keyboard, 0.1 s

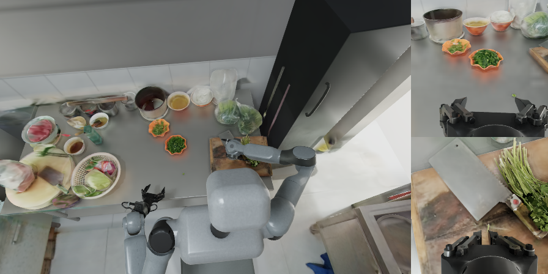R 150 1360 593, 5 97 26, 97 2 -24, 14. L -314 1239 358, 16 57 80, 98 -1 -19, 89. Camera 1430, -2 87 48, 100 2 0

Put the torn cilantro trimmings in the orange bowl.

R> d1 f2
